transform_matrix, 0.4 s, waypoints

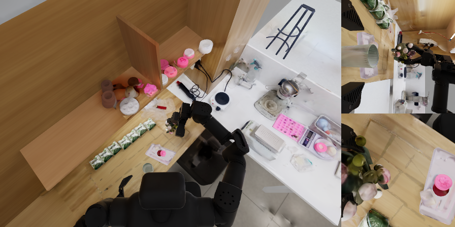R 479 -65 99, 6 18 -98, 17 97 18, 64. L 140 152 110, 81 -57 -16, -58 -82 0, 92. Camera 64 -39 1214, 41 0 -91, -2 -100 -1
right matrix: -0.984 0.169 0.063 0.479 0.178 0.968 0.176 -0.065 -0.031 0.184 -0.982 0.099; gripper: 0.064
left matrix: 0.132 -0.578 0.805 0.140 -0.090 -0.816 -0.571 0.152 0.987 0.003 -0.160 0.110; gripper: 0.092

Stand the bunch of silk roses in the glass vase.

right matrix: -0.889 0.391 -0.238 0.395 0.276 0.873 0.401 -0.011 0.365 0.291 -0.885 0.158; gripper: 0.024
left matrix: 0.131 -0.579 0.805 0.140 -0.091 -0.815 -0.572 0.152 0.987 0.001 -0.159 0.110
